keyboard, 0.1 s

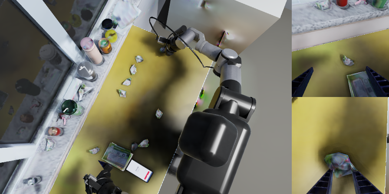R 127 1415 576, -42 90 14, 31 0 95, 37. L -275 1206 -167, -61 61 51, 63 -1 77, 103. Camera 1429, 0 98 18, 100 0 0

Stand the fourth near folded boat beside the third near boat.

R> r3 x1
